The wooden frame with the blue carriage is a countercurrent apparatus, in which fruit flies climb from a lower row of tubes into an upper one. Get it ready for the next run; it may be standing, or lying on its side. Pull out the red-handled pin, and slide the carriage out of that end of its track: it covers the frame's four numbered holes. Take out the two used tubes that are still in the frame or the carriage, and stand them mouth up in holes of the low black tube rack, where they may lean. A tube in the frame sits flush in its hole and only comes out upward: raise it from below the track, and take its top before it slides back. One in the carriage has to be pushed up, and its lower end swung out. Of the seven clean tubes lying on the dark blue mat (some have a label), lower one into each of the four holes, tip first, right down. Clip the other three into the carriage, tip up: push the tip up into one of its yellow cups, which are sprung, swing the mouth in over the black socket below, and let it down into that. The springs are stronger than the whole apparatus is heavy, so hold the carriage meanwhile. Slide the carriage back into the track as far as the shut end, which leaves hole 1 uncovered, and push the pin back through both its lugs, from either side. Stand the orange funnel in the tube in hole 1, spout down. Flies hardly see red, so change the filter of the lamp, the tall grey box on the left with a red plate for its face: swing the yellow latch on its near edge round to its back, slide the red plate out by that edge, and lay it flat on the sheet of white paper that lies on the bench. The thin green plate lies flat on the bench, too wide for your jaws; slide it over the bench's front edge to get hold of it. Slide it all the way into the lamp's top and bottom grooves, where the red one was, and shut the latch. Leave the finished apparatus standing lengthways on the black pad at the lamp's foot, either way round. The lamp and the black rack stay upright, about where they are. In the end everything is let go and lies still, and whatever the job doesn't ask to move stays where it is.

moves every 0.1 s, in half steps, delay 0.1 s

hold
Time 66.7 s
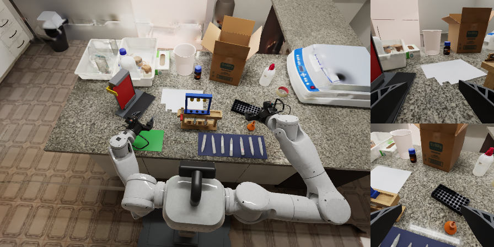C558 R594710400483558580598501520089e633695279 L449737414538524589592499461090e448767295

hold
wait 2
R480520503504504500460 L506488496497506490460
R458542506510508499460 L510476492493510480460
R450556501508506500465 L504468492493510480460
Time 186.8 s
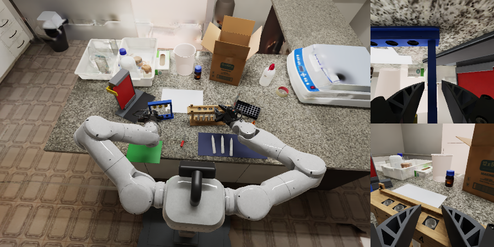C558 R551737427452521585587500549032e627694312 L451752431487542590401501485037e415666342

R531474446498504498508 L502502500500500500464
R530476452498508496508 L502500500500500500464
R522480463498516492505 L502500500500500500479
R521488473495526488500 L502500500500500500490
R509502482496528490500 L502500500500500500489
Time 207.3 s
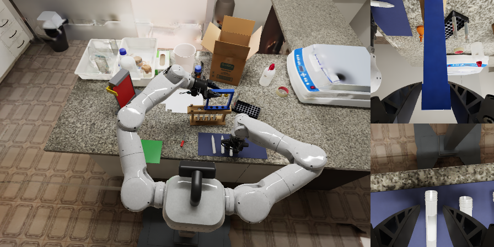C558 R573771370499600491401500517035e623682318 L552702425590543500499500600044e445674360

L502494502502500498460
L500494502500500498471
L500494502500500498481
L502496500500500498481
L502496500500500500481
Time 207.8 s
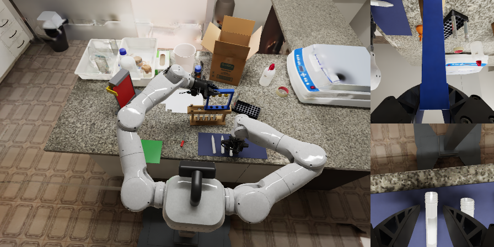C558 R573772370499600491401500517035e622681318 L552702425591542501499500600020e445674361

R500500502500498500466
R500500502500498500466
R500500500500500500481
R500500500500500500486
R500500500500500500486
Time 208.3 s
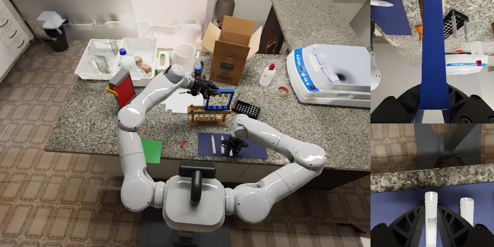C558 R573772370499600491401500516015e622680318 L552702425591542501499500600020e445674361

R500500500500500500486
R500474498502500502490
R498448496
R492442506510494501490
R487450517518490501490
R481462525526488505490
R478470535530486506490e511498475
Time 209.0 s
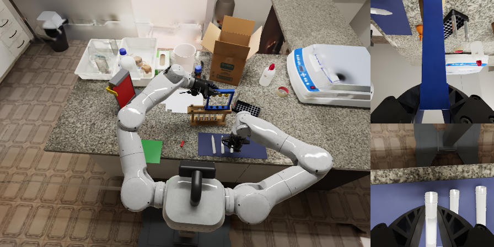C558 R571761372498600500401498512015e624678313 L552702425591542501499500600020e445674361

R476474535530486506490e511502477
R476476537532486504490
R474476537534484506490
R474478535532484506490
R474478533530486506490
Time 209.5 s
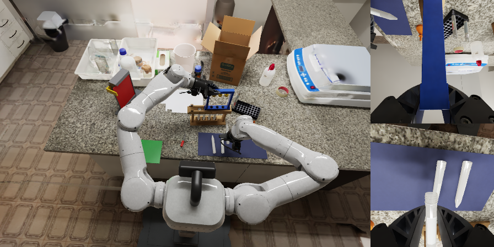C558 R565754383491595530400492496015e627680308 L552702425591542501499500600020e445674361

R472476535532484506490
R474476535532484506490
R476478533532486506490
R474478535532486506490
R474478535530484506490
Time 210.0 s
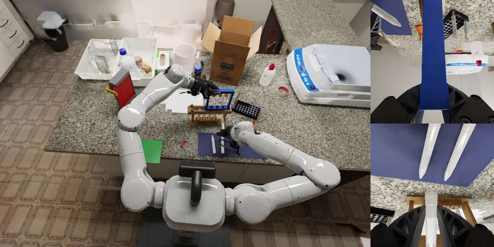C558 R558747393480581556403491478015e629685303 L552702425591542501499500600020e445674361

R476478535530484506490
R476478535532486506490
R476482533530486506490 L500506500
R476482533530484504490 L500510500
R480482537528486505490 L500514500
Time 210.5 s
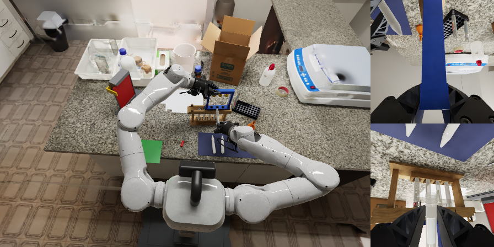C558 R551740403466559573408495461015e630689302 L552702425591542501500500600020e445674361

R482486535526488505490 L498516500
R486488539520490503490 L498518500
R490494537512494501490 L498520500
R495496526506498502490 L498520500
R497498520 L498520500
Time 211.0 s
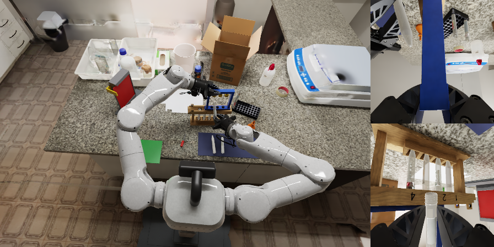C558 R547736413458543580412500453015e629689307 L552702425591541501500499600020e445675361

R499496524 L498520500
R499496522 L498520502
R499498518 L498520502
R499498512 L498520500
R499494510 L498520500
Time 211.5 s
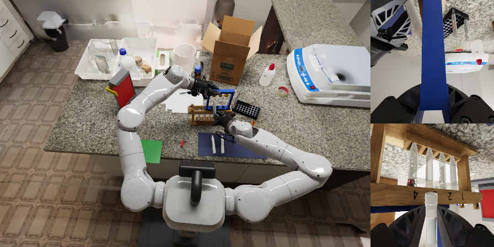C558 R547736418457543580412500453015e628688310 L552702425591541501500499600020e445675361

R498492508 L498520500
R499490510 L498520500
R501490510 L498520500
R500490506 L498520500
R500494504 L498520500
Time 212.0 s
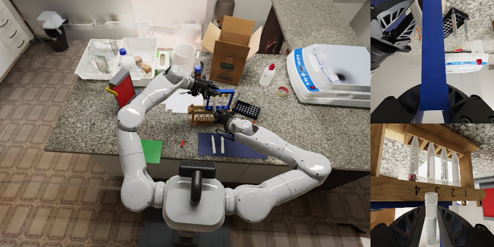C558 R547734420457543580412500453015e627687311 L552702425591541501500499600020e445675361

R498498502 L498520500
L498520500
L498520500
L498520500
L498520500
L498520500
L498520500
R502492500502500500490 L498520500
R504484500 L498520500
R502478500 L498520500
R500476500502500500490 L498520500
R498478502504500500490 L498520500
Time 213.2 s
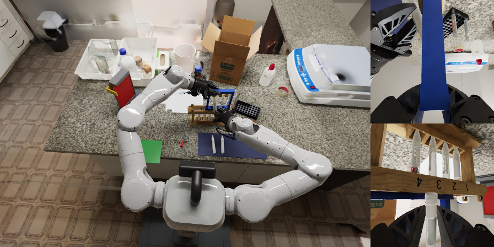C558 R547732420457542580412500453015e627687311 L552702425591541501500499600020e445675361

R498478502506500502490 L498520500
R498476504508500504490 L498520500
R498472506508500504490 L498520500
R498480504 L498520500
R498486502 L498520500
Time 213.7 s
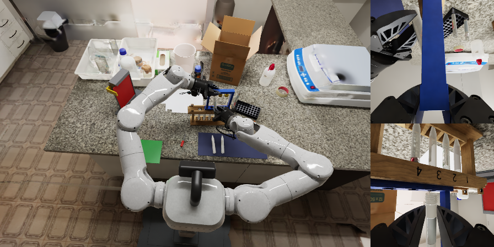C558 R547728421457539581412501453015e627686310 L552702425591541501500499600020e445675361

R498488502 L498520500
R500488502 L498520500
R500488502 L498520500
R498488502 L498520500
R500492500 L498520500
R500496500 L498520500
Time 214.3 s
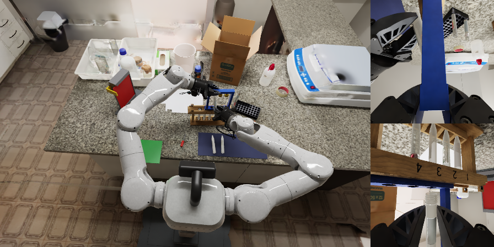C558 R547727421457538582412501453015e627687310 L552702425591541501500499600020e445675361

L498520500
L498520500
L498520500
R494502508510500505490 L498520500
R491506516521500511490 L498520500
R495506510514500507490 L498522500
R494506508510500505490 L498522500
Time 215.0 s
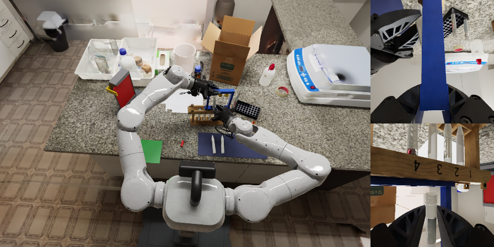C558 R546727423455528585412501453015e627688312 L552702425591541501500499600020e445675361

R495506510514500507490 L498520500
R495508512514500507490 L498520500
R493508512512500507490 L498522500
R493508512514500507490 L498522500
R495510510514500507490 L498520500
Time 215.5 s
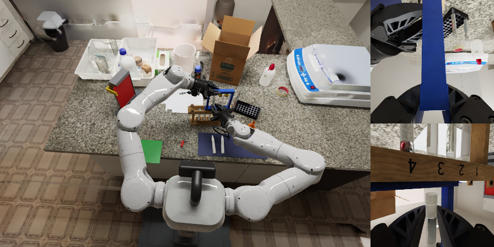C558 R544727426454513588412501453015e626691315 L552702425591541501500499600020e445675361

R496510506506500504490 L498520500
R498508502 L498520500
R500506500 L498520500
R500506500 L498520500
R500506500 L498520500
R500506500 L498520500
R500506500 L498520500
R500504500 L498520500
L498520500
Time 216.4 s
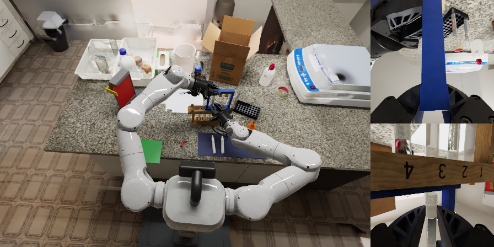C558 R544727427453508588412501453015e625692318 L552702425591541501500499600020e445675361

L498520500
L498520500
R500504500 L498520500
R502506498498500498490 L498520500
R502510498 L498520500
R500510500 L498520500
R500508500 L498520500
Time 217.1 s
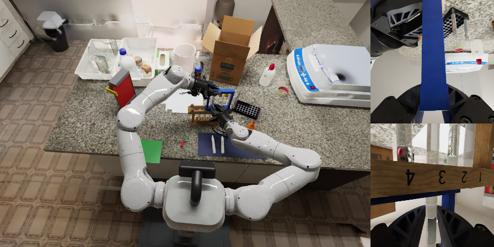C558 R544729427454509588412501453015e625692318 L552702425591541501500499600020e445675361

R500508500 L498520500
R500508498 L498520500
R502508498 L498520500
R502506498 L498520500
R502506498 L498520500
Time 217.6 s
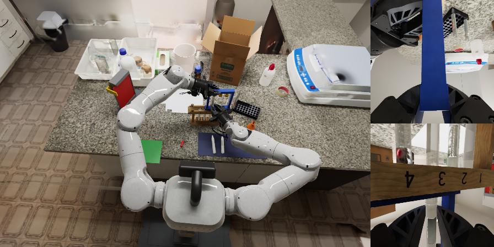C558 R544729427454509588412501453015e624693318 L552702425591541501500499600020e445675361

R500504498 L498520500
R502504500 L498520500
L498520500
R500504500500500500514 L498520500
R500502500500500500510 L498520500
R502500500500500500507 L498520500
L498520500
L498520500
L498520498
R513498473 L498514498
R527496447 L498510500
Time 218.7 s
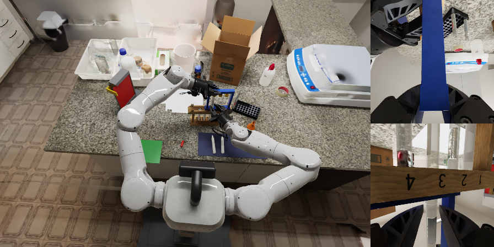C558 R544730426453509588412502453025e625693317 L552702425591541501499499600020e445675361

R529502442492502500510 L498506500
R525506447486504499510 L496502498
R518510453478506497506 L496504498
R514518459470510496500 L498504500
R508518466468510494500 L498504500
